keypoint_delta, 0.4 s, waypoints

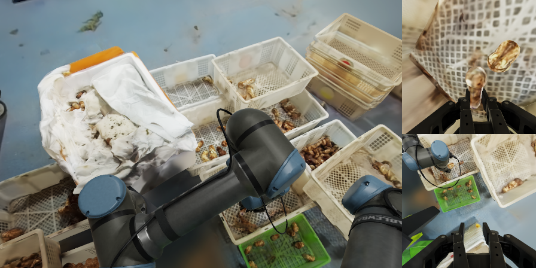R 466 679 80, 0 100 0, 100 0 8, 40. L 213 1194 302, -31 95 -5, 90 27 -33, 25. Camera 1250, 0 85 52, 100 0 0

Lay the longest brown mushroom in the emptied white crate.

R499500500497501501506500502 L499508496494499501502501499
